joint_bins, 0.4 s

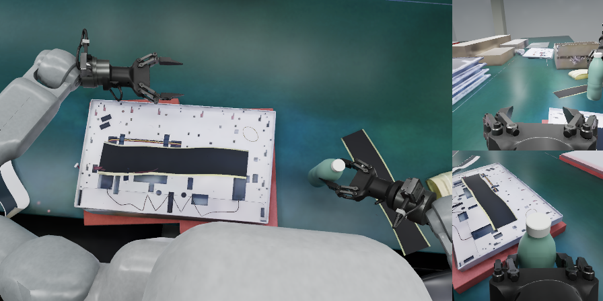R joints 38 -28 -99 121 39 -4 -46, 290 -257 185, 36 68 -64, 88 -47 0, 60. L joints 14 -26 33 -85 -54 -11 58, 479 149 263, 17 -95 -26, -99 -16 -6, 84. Camera 115 -2 1073, 22 2 -97, 9 -100 0

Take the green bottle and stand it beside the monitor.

127 134 112 120 124 141 138 53 128 130 128 129 127 127 130 243
